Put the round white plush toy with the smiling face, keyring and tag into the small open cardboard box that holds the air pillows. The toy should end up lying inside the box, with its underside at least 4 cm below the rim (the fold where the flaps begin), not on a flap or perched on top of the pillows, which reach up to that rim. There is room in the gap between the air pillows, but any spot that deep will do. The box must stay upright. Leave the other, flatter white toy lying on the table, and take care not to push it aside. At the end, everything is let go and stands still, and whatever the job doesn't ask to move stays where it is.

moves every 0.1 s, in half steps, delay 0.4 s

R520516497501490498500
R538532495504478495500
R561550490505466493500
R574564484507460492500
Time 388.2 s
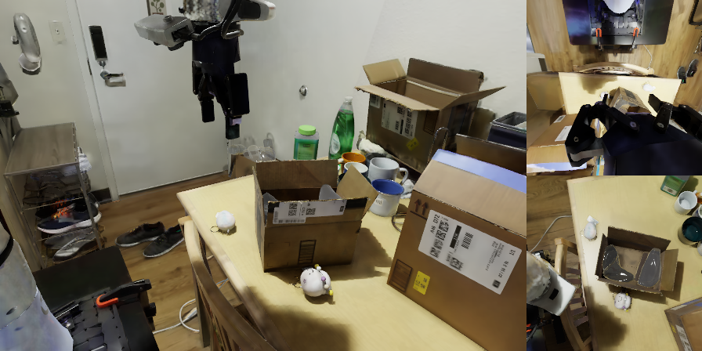C529 R483555381501600499446501584085e385473313

R562558486505464493500
R562558488505464493500
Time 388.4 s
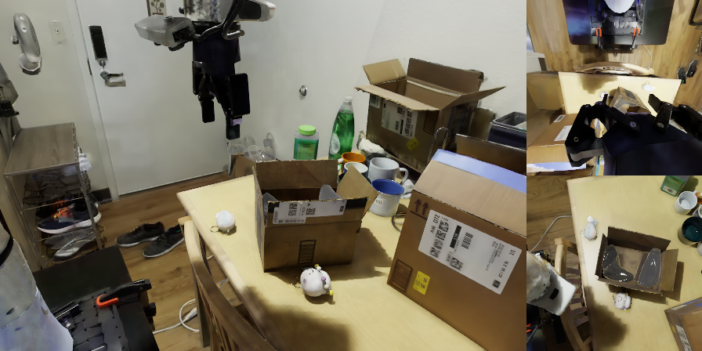C529 R485556381501600500443501582085e385473313

R563558491505460491500
R553550494505464493500
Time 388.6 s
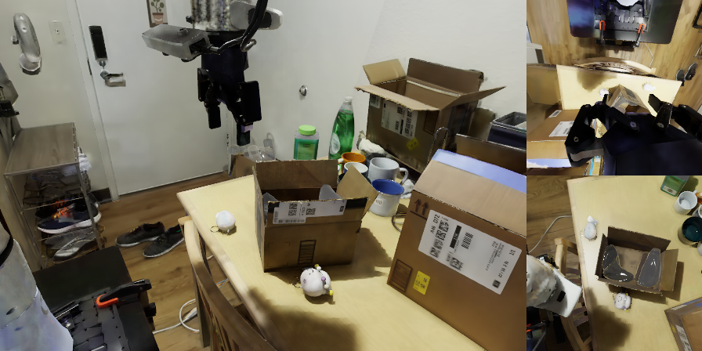C529 R490560380503600502436500577085e388472314

R557556491506462494500
R561560490507460492500
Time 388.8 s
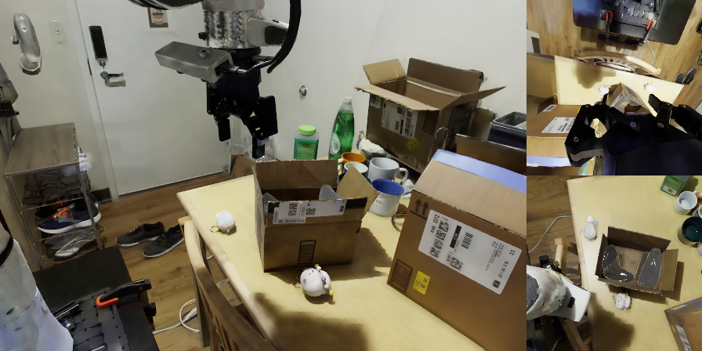C529 R495564378504600504430500572085e391471315

R554552492506464494500
R556558493508464495500
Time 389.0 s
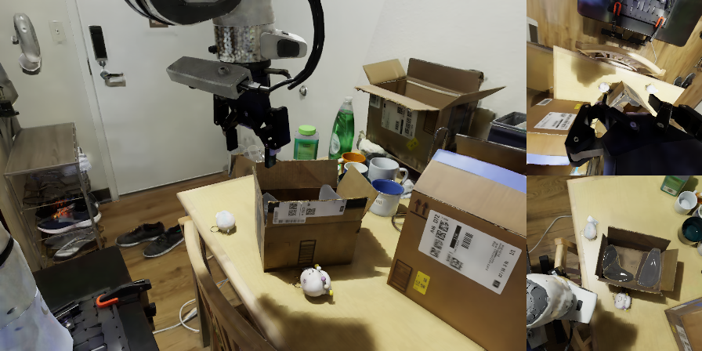C529 R499568378505600506424500565085e394471316

R559560496510460495500
R551552499510466495500
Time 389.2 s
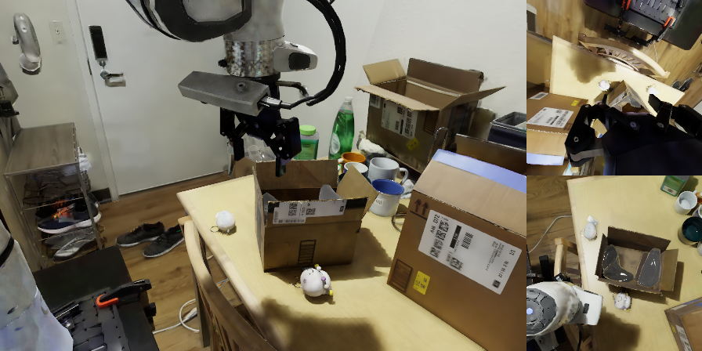C529 R503572377506599508418500558085e398470317

R556558497510464497500
R560562498510462495500
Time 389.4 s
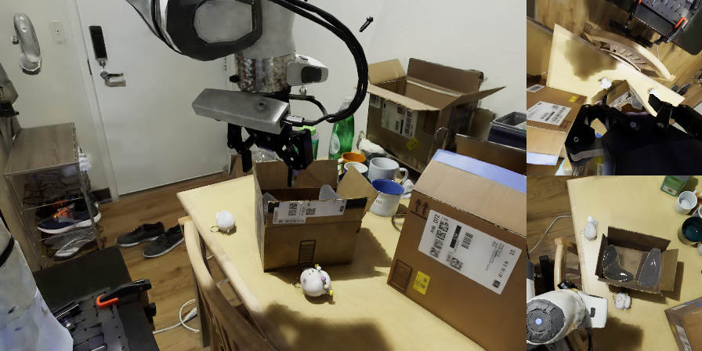C529 R507577375507599510414501550085e402470318

R558552500510466497500
R565558498508464496500
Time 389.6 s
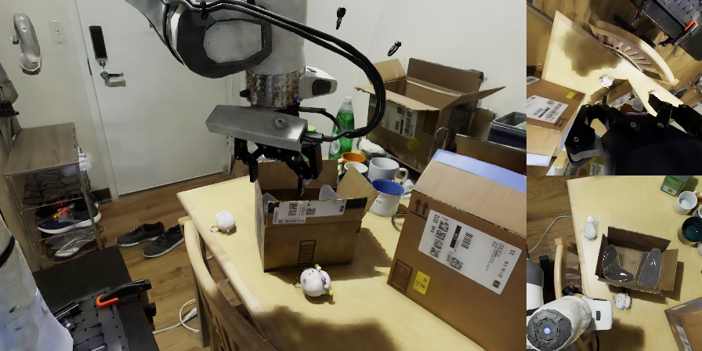C529 R511581374506599513409500542085e406469320

R568562499510460497500
R563554502508466496500
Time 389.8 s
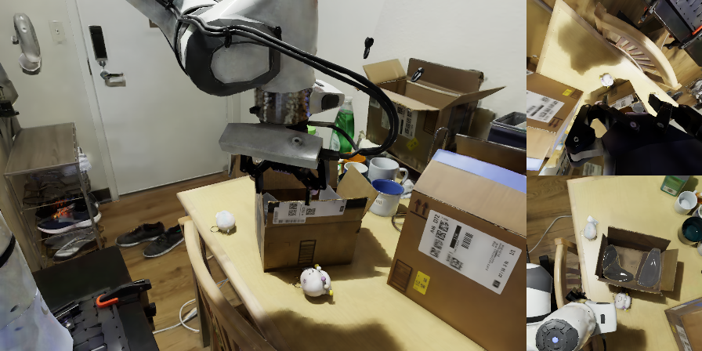C529 R513586374505599516406500534085e411469322

R566560499508464496500
R568566499508462495500
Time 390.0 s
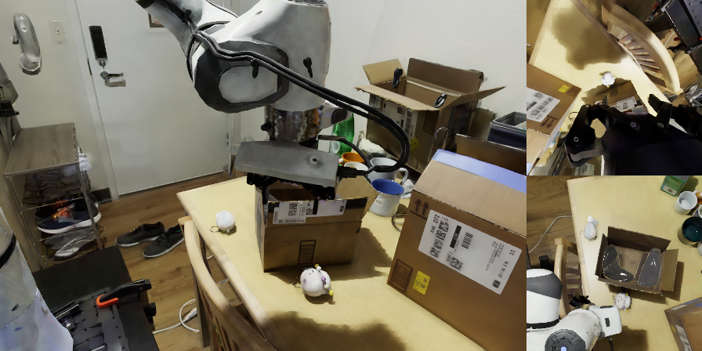C529 R517590373504598519403499526085e416469325

R561558501506466494500
R562568499506464496500
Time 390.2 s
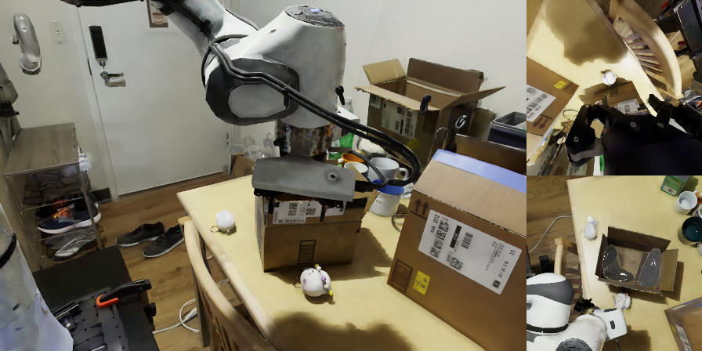C529 R520595373502597522401498517085e421470329

R559570500507462498500
R556564499507466498500
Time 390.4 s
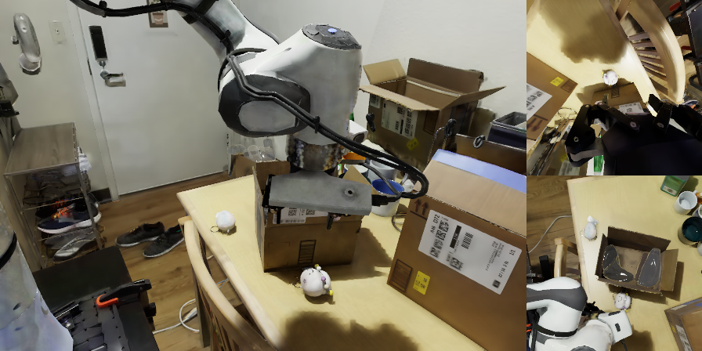C529 R523599372500597525400498508085e426471333

R547560500506474500500
R538552505506482502500
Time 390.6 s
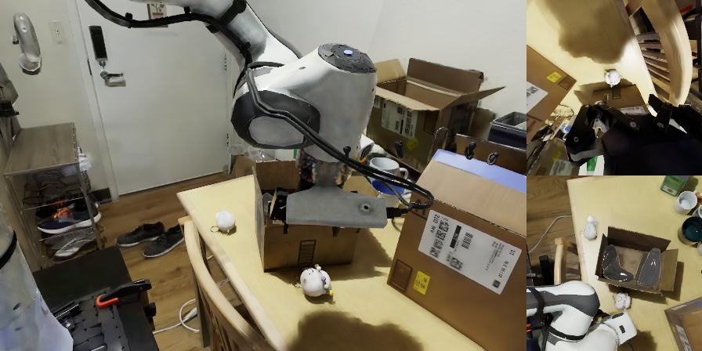C529 R527604372499596527400499500085e431473338

R530544511506486502500
R523534513506490502500
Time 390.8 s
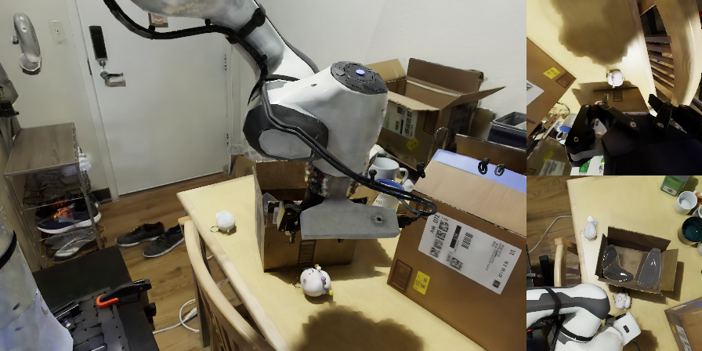C529 R530609372498596528400500491085e437476342

R521526512506492502500
R516514510506494502500
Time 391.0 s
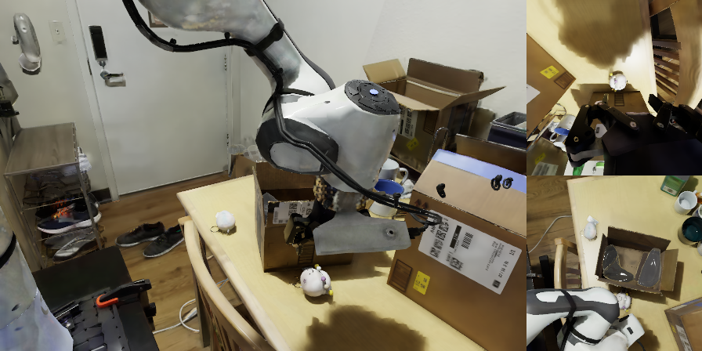C529 R532614371496596528401500486085e441478345

R514510509506494500500
R511510510506496500500
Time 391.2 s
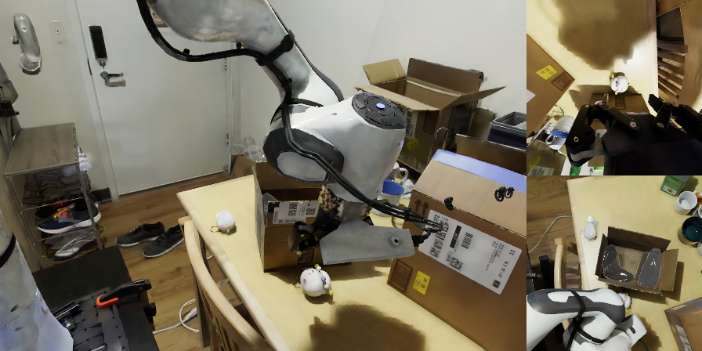C529 R534617372495596528401500484085e444480347

R509512510
R509514510
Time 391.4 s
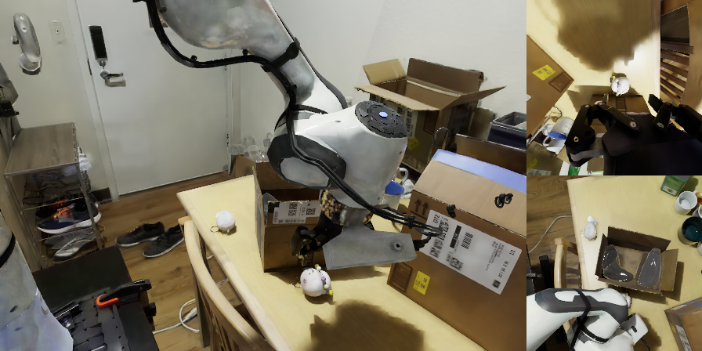C529 R534619372495596528401500483085e446482349

R509514510
R510510508
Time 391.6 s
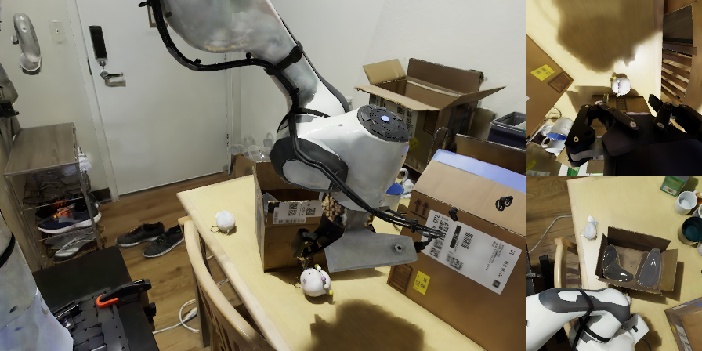C529 R535620372495596528402500482085e447482349

R511504506
R511500504
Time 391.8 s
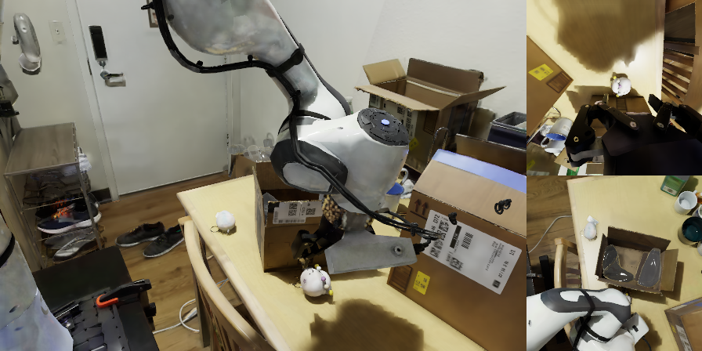C529 R535621373494596529402499482085e448483350

R511496504
R511496504
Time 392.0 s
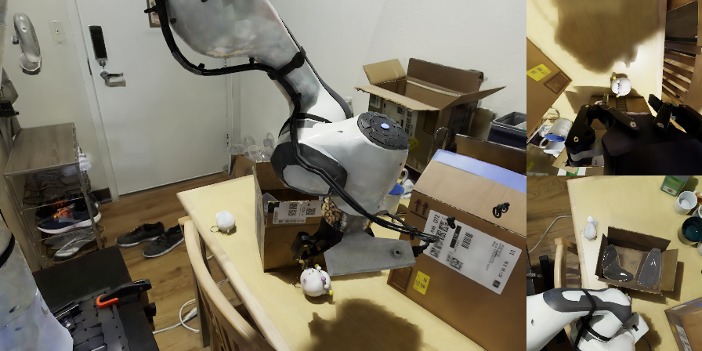C529 R534623373494596529402499482085e448483350

R509498503
R506500502
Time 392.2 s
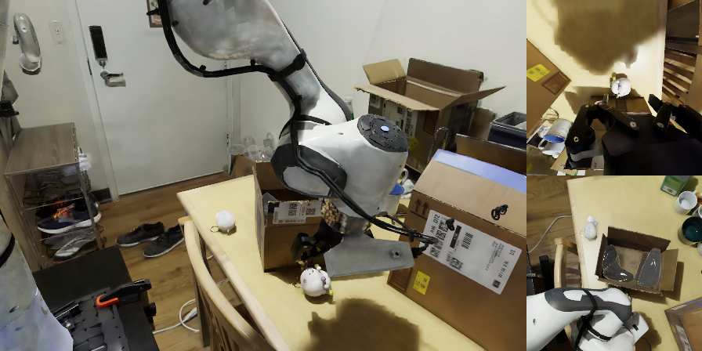C529 R534623373494596529402499482085e449484350

hold
hold
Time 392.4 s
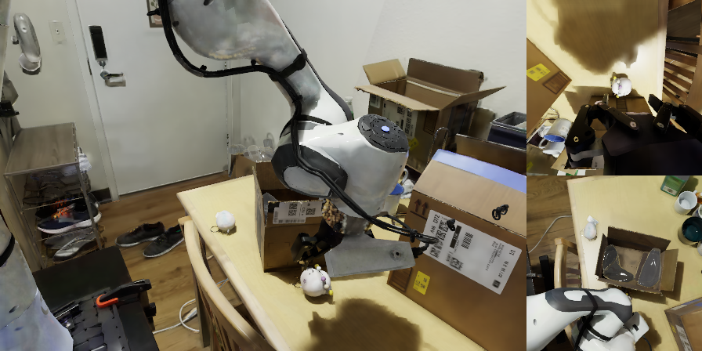C529 R535623374494595530402500481085e449484350

hold
hold
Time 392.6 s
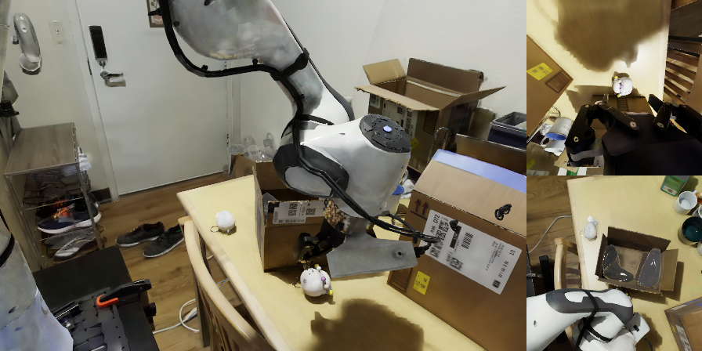C529 R536622374495595530402500481085e449484350

hold
hold
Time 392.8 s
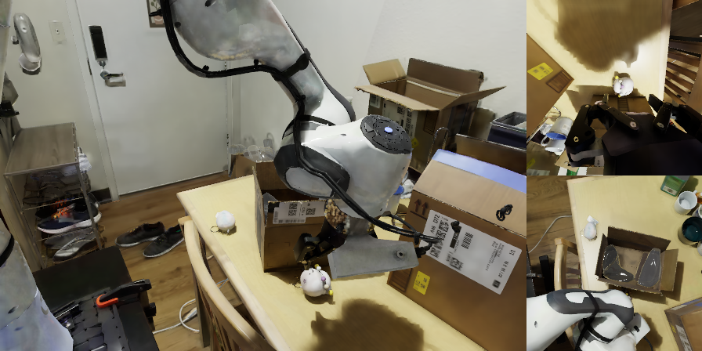C529 R536623374495595530402500481085e449484350

R501520509
R502544518
R502570524497502501500
R503582522
R507582517
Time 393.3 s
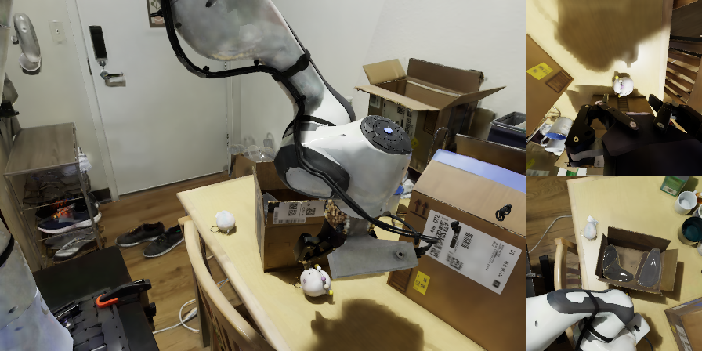C529 R536623374494595531402500481085e450484350

R508570513
R512556509
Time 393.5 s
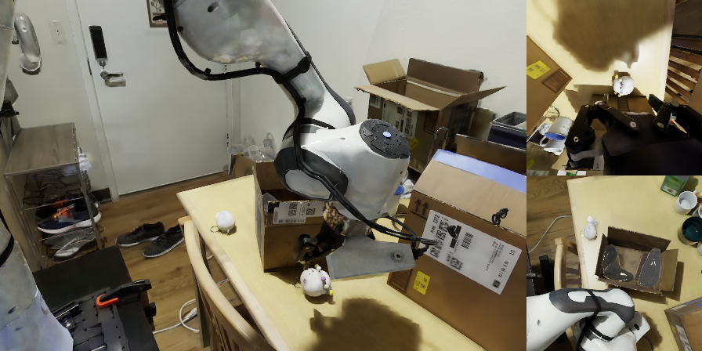C529 R535626376493595532402499481085e451486352

R512542507
R511532504
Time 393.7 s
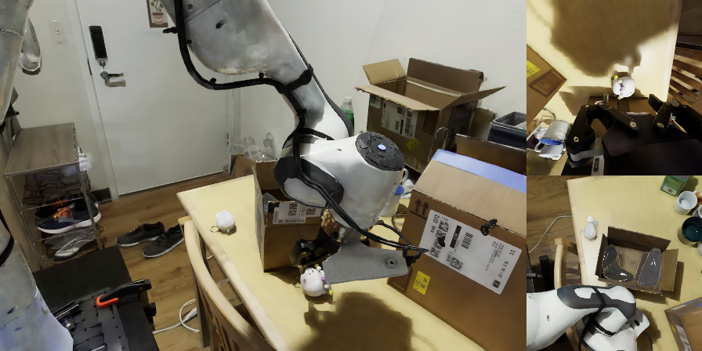C529 R534633378492595531402498482085e454489354

R510526502
R509516499
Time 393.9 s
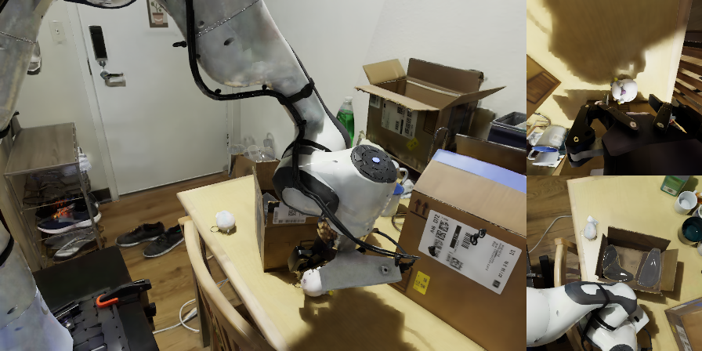C529 R534638380492595531402498482085e457492356

R509516499
R509516499
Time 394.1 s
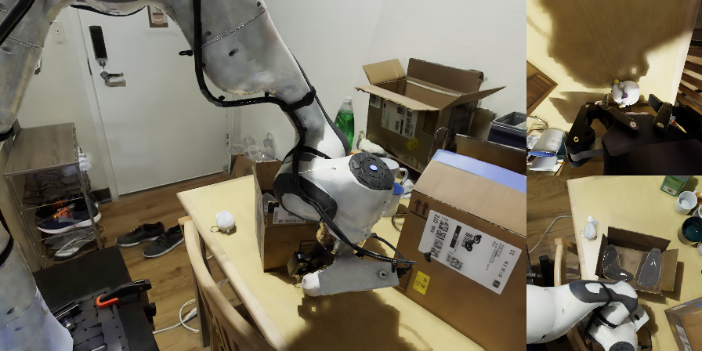C529 R534640381492595531402498482085e458493357

R508518501
R506520500
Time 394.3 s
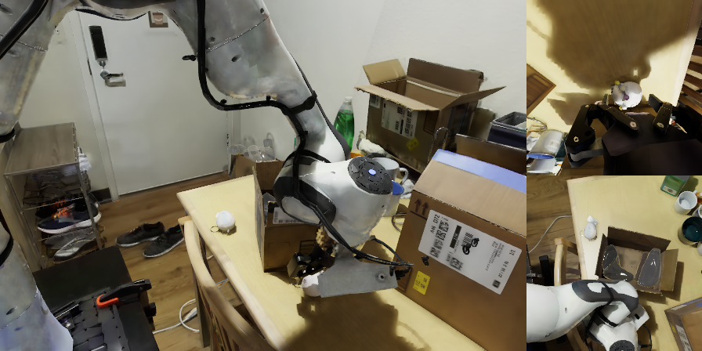C529 R534642381492595531402498482085e459494357

R507516498498502495460
R508510496498502495460
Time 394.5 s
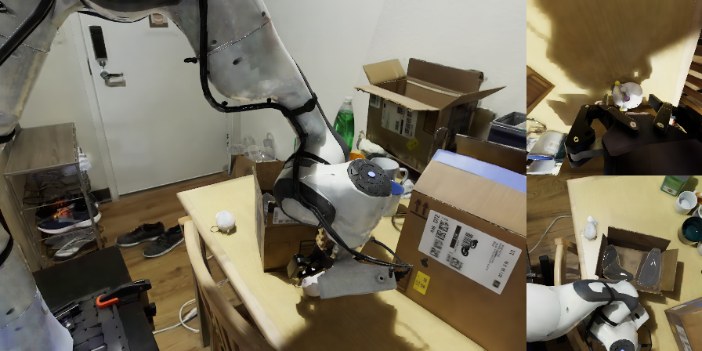C529 R534643381492595531402498482085e460495357

R508506495498500495460
R508502495498500495460
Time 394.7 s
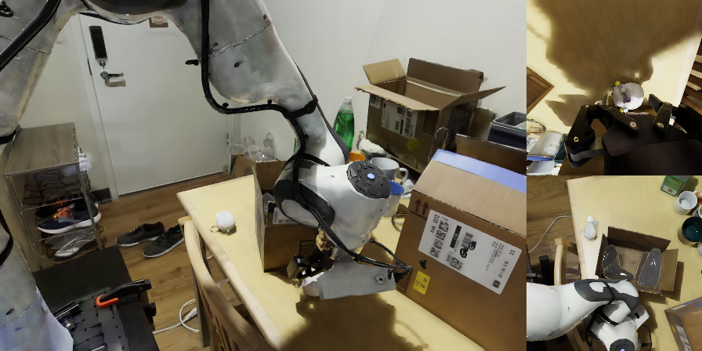C529 R534644382492595531402498482085e460496358

R508502495498500495460
R504502495497500497460
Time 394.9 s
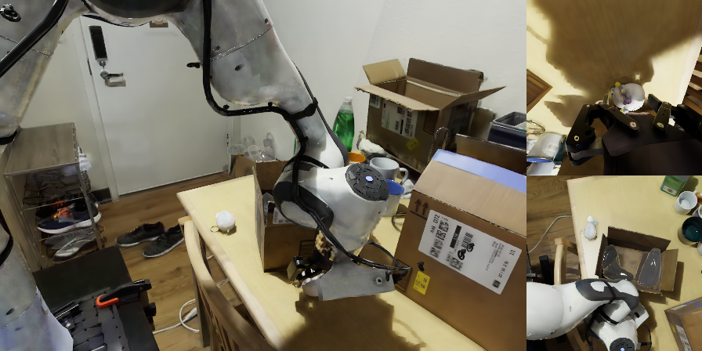C529 R534645382492595531402498482073e461496358

R501502496499500497460
R499502497498500499460
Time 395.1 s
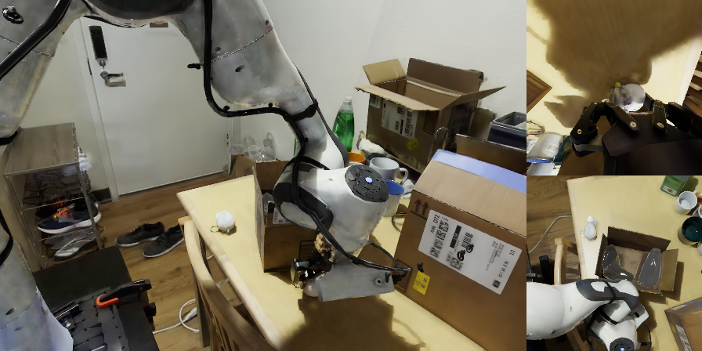C529 R535645382493595531402499482058e461496358

R497502497
R497502497
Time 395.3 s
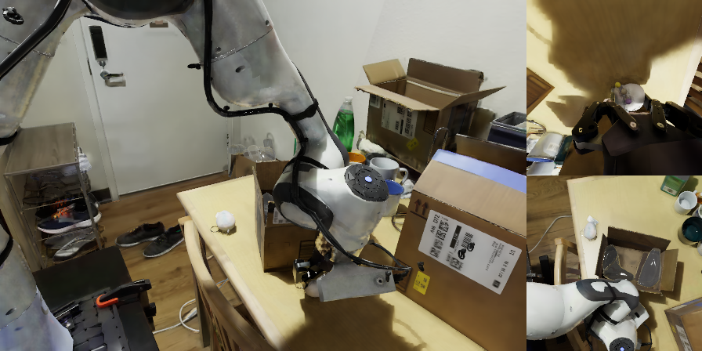C529 R535645382494595531402500482058e461496358

R497500497
R496500499
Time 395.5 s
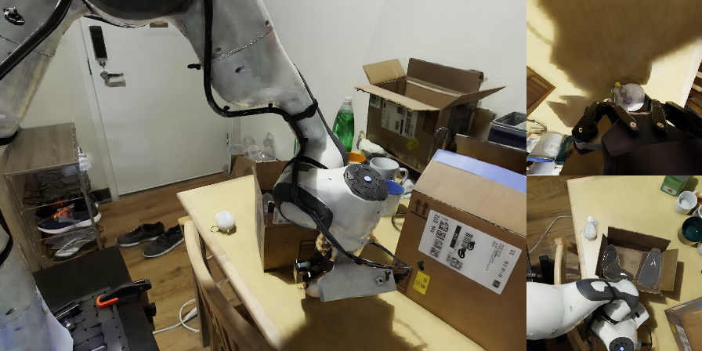C529 R536645382495595530402500482058e461497358

R496500499
R496500499
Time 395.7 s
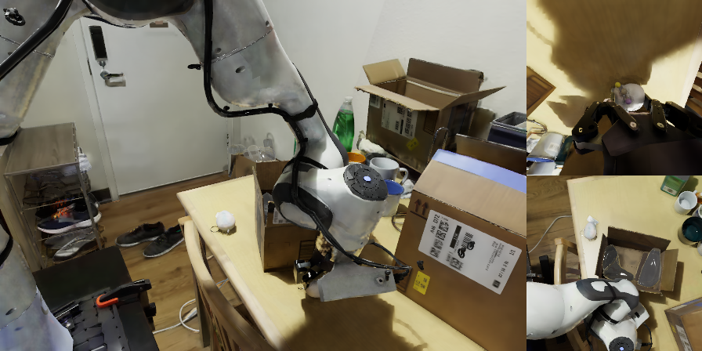C529 R536645381494595530402500482058e461497358

R496500499
R496500499
R496500499
R496500499
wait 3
R500472489
R500446481
R503402469
R503362463502506501490
R499332461497516501490
R494318464493524502490
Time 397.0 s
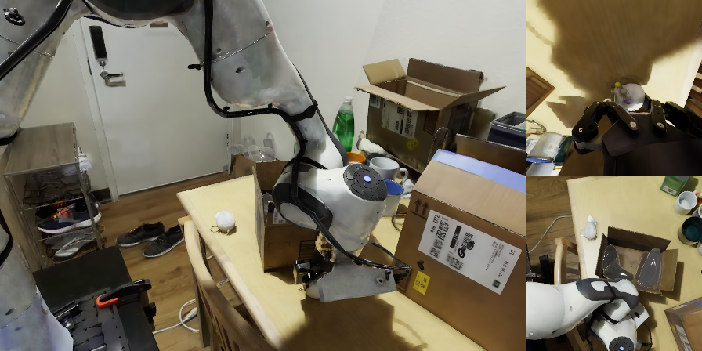C529 R536645380494596529402500481058e460496357

R483362481495520502490
R477366487492524504490
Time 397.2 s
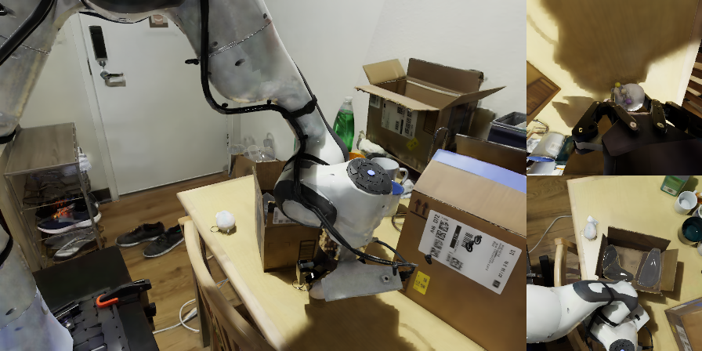C529 R538639377496596527402501481058e458493355

R477366481490528505490
R481350482485532505490
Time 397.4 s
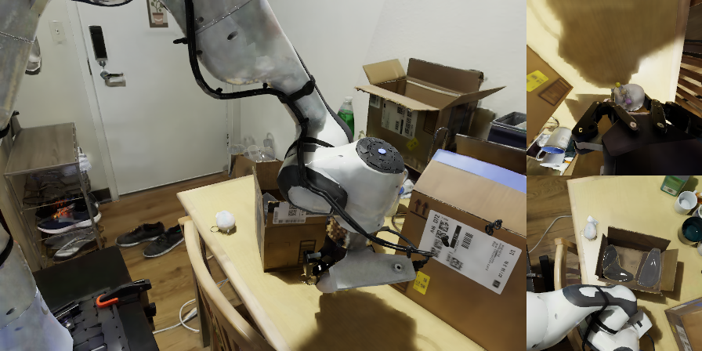C529 R540627372498597524401501486058e452487352

R483332489486534503490
R476336525485536505490
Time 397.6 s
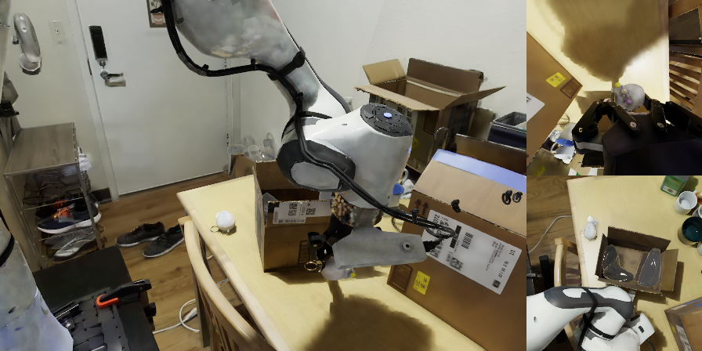C529 R540617371500597522400502490058e447482349

R469344557485536505490
R467386579485532505490
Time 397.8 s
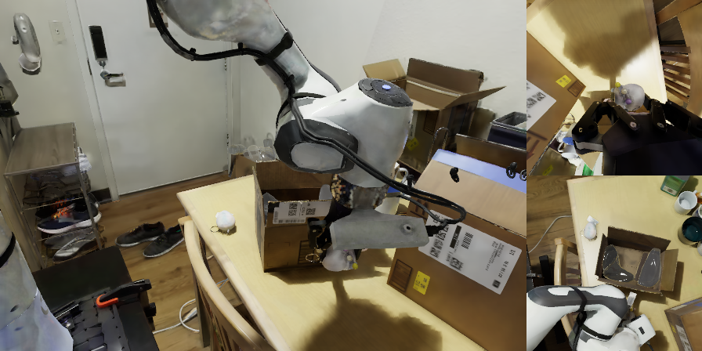C529 R540608369501599517400501497058e441478346

R470424589485528505490
R474456590485526505490
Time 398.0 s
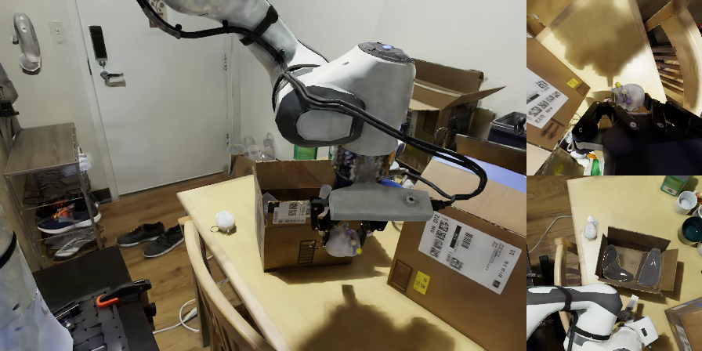C529 R540597369502599512400501505058e435475342

R483474564487522506490
R486482563487520506490
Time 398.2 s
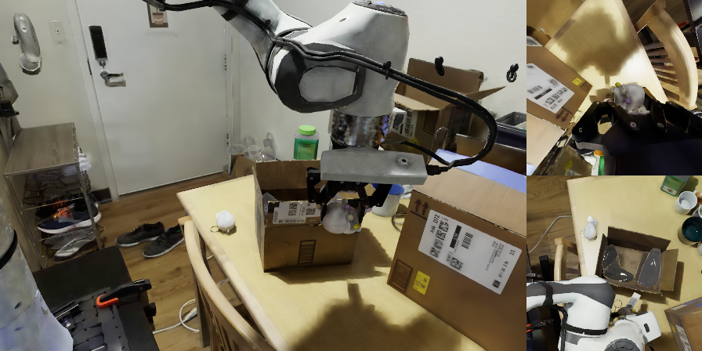C529 R537587374503600508401501513058e431473339

R489488566487522508490
R488492579485524507490
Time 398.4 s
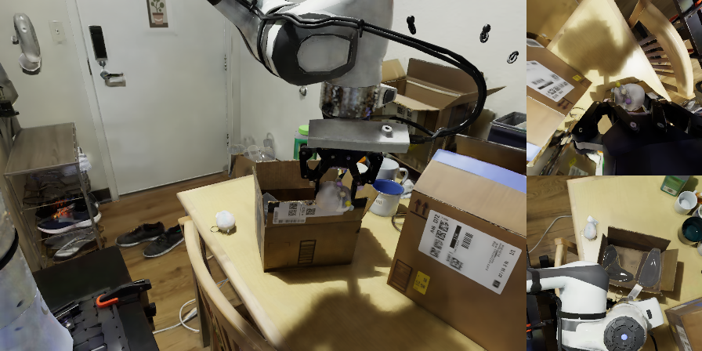C529 R534583382502600505402501519058e429472339

R495492566485520505490
R494496570485520505490
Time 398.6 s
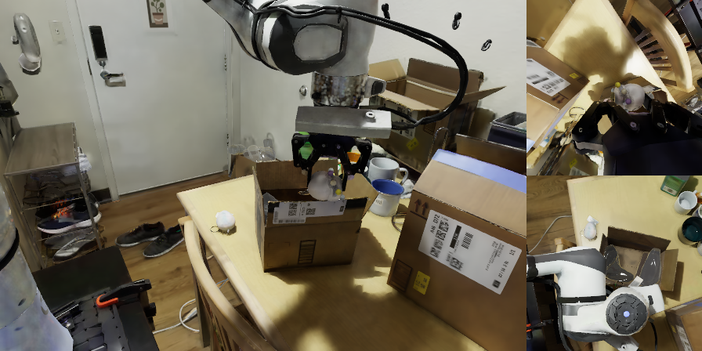C529 R532583387502600503403501522058e429473340

R493500572485520507490
R491502578483522507490
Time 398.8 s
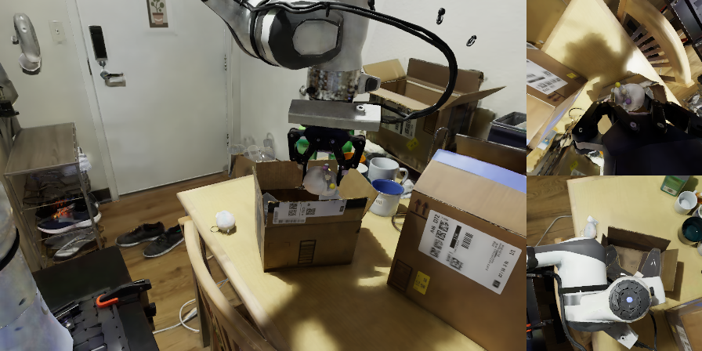C529 R530582393500600501404500527058e429473343

R496500564485518505490
R497502561485518505490
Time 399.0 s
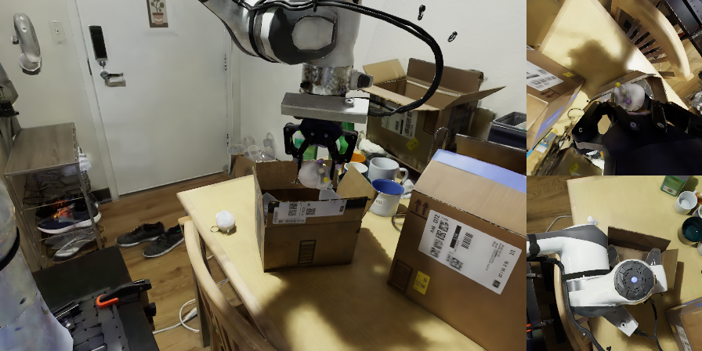C529 R529583398500600498405500531058e430474346

R499502551487516506490
R501502545487516506490
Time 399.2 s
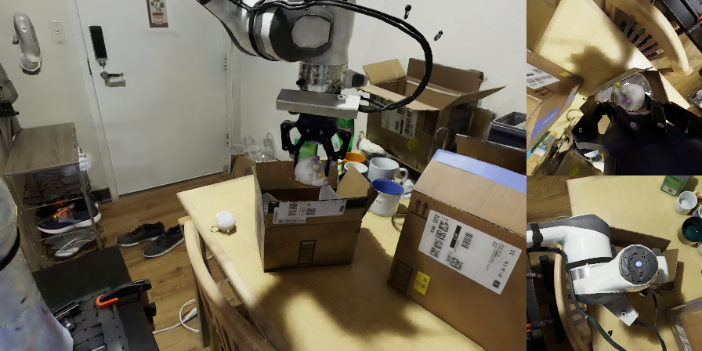C529 R527584404498600496406500535058e431475349

R500500540490514505490
R499498538492512505490
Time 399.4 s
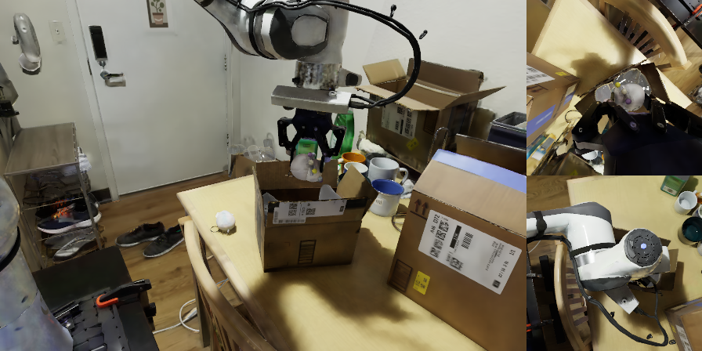C529 R526585409497600493408500538058e433477352

R501496528494510504490
R500496523494508504490
